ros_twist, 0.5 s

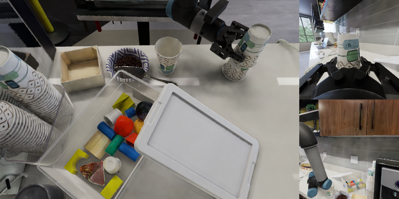R 438 323 113, 64 77 -5, 77 -64 -1, 79. Camera 848 20 579, -45 -1 -89, 0 100 -1

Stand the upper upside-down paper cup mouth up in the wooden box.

twist: {linear: {x: 0.001, y: 0.000, z: 0.088}, angular: {x: -0.52, y: -0.61, z: 0.04}}
gripper: {position: 0.079}
